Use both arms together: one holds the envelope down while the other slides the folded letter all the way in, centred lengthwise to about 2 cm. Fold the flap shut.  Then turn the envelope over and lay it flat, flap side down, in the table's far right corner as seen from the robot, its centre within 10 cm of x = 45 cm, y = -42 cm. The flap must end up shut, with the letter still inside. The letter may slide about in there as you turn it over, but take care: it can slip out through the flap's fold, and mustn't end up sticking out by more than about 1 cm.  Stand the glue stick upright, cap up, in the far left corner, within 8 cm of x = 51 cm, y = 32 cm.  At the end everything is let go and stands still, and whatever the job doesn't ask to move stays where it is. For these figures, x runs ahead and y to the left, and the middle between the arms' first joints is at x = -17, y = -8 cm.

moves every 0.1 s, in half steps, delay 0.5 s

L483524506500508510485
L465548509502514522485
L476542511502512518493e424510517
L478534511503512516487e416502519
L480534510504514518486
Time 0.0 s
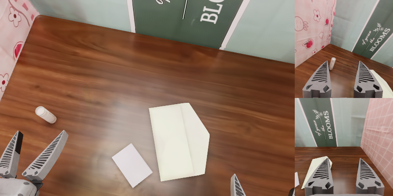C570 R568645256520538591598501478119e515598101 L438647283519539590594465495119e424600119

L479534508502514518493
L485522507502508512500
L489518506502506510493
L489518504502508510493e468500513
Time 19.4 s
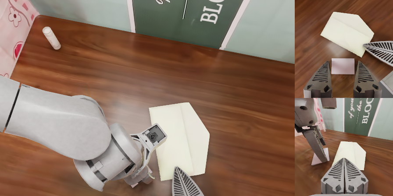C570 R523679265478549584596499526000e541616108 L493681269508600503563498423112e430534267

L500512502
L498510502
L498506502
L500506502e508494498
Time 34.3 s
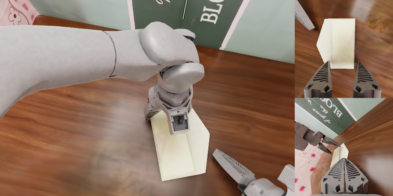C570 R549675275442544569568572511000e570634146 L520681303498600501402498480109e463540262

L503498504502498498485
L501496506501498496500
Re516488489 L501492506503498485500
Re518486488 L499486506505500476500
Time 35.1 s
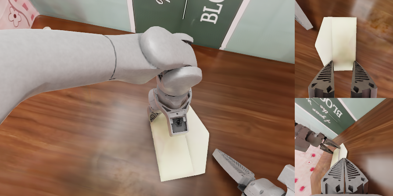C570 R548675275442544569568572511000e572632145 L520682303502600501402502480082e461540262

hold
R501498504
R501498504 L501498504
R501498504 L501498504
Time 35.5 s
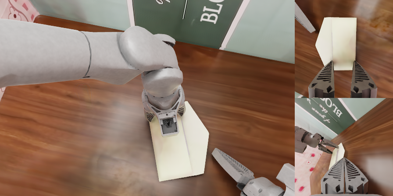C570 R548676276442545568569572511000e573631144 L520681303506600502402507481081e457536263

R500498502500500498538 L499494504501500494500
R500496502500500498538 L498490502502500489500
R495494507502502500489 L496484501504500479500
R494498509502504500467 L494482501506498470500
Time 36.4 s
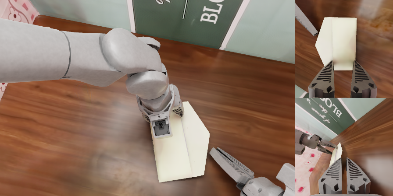C570 R548676277444545569569571510000e573632146 L519679302521598504404522482081e448532264

R492446520 L507510503495500527500
R493450507e517492503 L514514497495502534500
R484464499e518490490 L511520496493502536500e587540495
R476488495 L513518495492502532500e578548494
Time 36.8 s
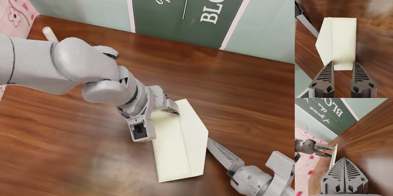C570 R542676286443545569569572510000e573633151 L518676302535594507408535482081e440530265

R468502492 L511520494493502528500
R466502493 L509514492497502515500
R470500494e500496480 L508508490
R481502496e509492482 L503472493498500500514
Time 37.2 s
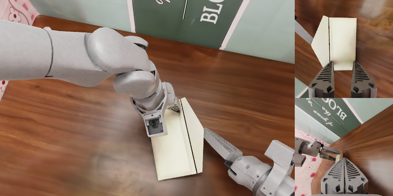C570 R539666289443544569568572510000e572634154 L518678303513599504403513481081e451533264

R495510495 L501442496
R497510496 L504428501
R487514495501500496500 L505452505500500502528
R478520494 L507474507501500504527e505498497
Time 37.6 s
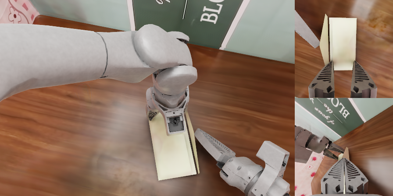C570 R533666288443544569568572510000e572634152 L519681303500600502402501481081e460538263

R468524492501500494500 L509490504500500502515e504504499
R468530492500500492500
R474530495500500490500
R483530495502502489500
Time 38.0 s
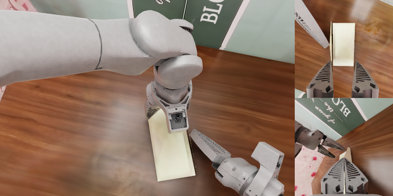C570 R532668287444545570569571511000e572634150 L519671303499600501402499481105e459534262

R491526498502502491500
R493522495
R496514499
R500510498
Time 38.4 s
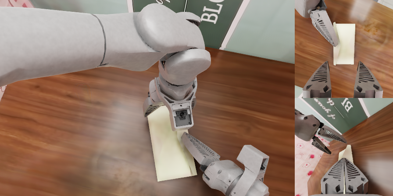C570 R526674286445547569573568511000e569634147 L520670303498600501402499481119e460533261

R500496498
R500486498
R515476474496498509514
R531470453492496522513
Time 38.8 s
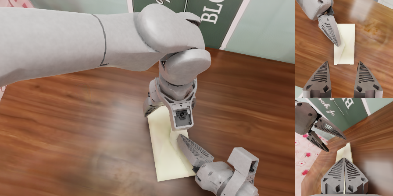C570 R524678286448548570575565512000e567634146 L520670303498600501402499481119e460534261

R524486458491496516511
R520492459491496514514
R522484457493496518514
R524486458493496518508
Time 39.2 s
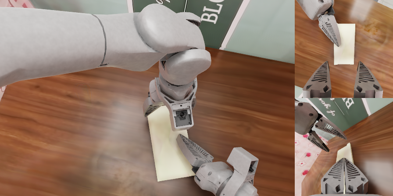C570 R525674285446547570573567512002e568634145 L520670303498600501402499481119e460534261

R513496473494498509500
R512496477495498507513
R512492477496498509513
R512492477496498509508e526480489
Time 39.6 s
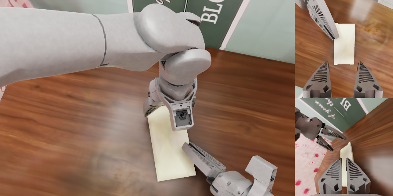C570 R530670277438542567564576511024e572631143 L520670303498600501402499481119e460534261

R508494480495498507500e526480489
R511496485497498505500
R510494490497500505500 Le509496494
R508494488 Le509496494
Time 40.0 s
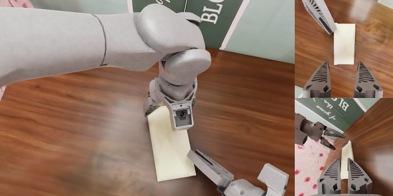C570 R532668272434539564558581509036e575629141 L520670303498600501402499481119e460534261

R505498487497500505500 L504496501
R504498487e519484492
R504496489499498504500e521482494
R503500493
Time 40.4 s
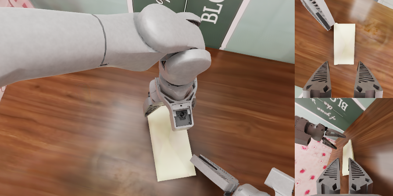C570 R534666269432537563554584508038e579626140 L520670303498600501402498481119e460533261

hold
hold
hold
hold
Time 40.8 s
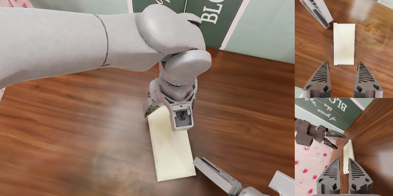C570 R535665268431536562552585508038e580625139 L520670303498600501402499481119e461533261

L496530501
L494558499
L491566498
L496550499
L498538500
L498526500
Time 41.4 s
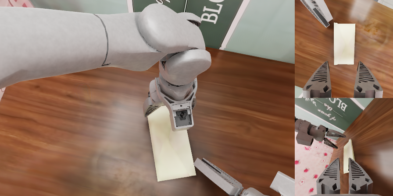C570 R535665267430536562551586508038e581624139 L520671304499600502402499481119e461534261

L498516500
L496508503500500502470
L497504505500500500470
L496502501500500500487
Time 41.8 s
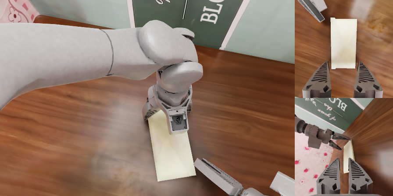C570 R535665267430536562551586508038e581624139 L520681303499600501402499481119e463540262

L496502501502500498500
L496494501504500487500e456478513
L496486501504500477500
L492480502506498468506
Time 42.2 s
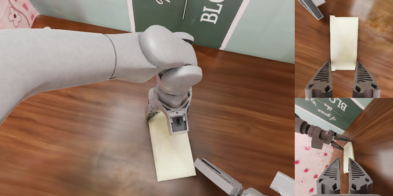C570 R535665267430536562551586508038e581624139 L520683303499600501402499481093e462541262

L492478502507498462500
L490478500506498460500
L488478500507498462500
L488482500505498464500
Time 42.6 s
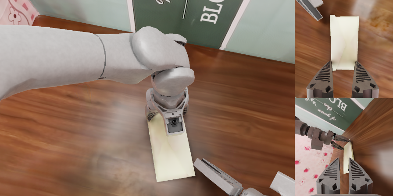C570 R535665267430536562551586508038e581624139 L520681303507600503402507482094e455538264

L488484500505498466500e405512503
L490490500502498481500e439512500
L492498502501498494500
hold
